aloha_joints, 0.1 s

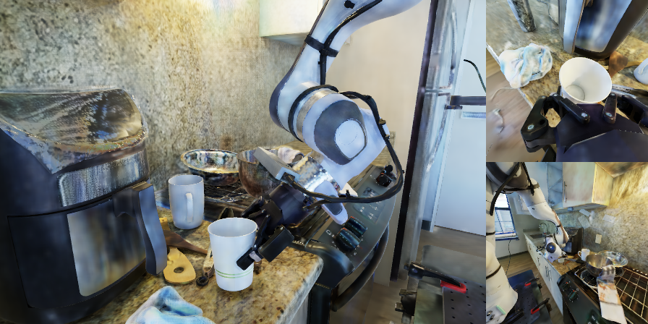R joints 5 14 4 -145 130 148 18, 494 140 36, 54 52 -66, 70 -71 2, 80. Camera 220 542 335, 52 -82 -25, -84 -54 0
[0.080, 0.252, 0.077, -2.537, 2.264, 2.586, 0.308, 0.94]

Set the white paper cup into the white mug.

[0.075, 0.087, 0.105, -2.606, 2.132, 2.633, 0.495, 0.94]
